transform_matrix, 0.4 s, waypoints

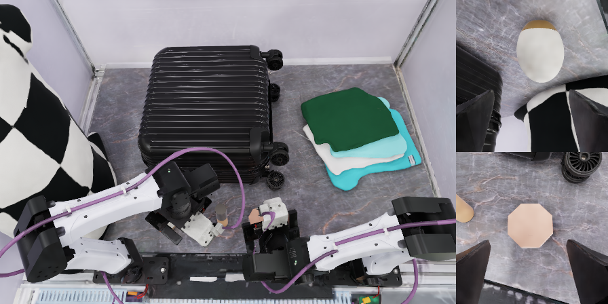R 109 -55 79, 85 24 -46, 27 -96 0, 86. L 137 194 125, 8 11 -99, -81 59 0, 82. Camera -171 5 969, 49 4 -87, 1 -100 -4
right matrix: 0.441 0.274 0.855 0.109 0.127 -0.962 0.242 -0.055 0.889 0.002 -0.459 0.079; gripper: 0.086
left matrix: -0.579 -0.811 0.082 0.137 -0.804 0.585 0.109 0.194 -0.136 -0.003 -0.991 0.125; gripper: 0.082

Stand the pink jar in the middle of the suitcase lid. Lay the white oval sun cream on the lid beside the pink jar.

right matrix: 0.440 0.279 0.853 0.151 0.139 -0.960 0.242 -0.041 0.887 0.012 -0.461 0.024
left matrix: -0.599 -0.797 0.080 0.132 -0.788 0.604 0.122 0.208 -0.145 0.010 -0.989 0.050; gripper: 0.083
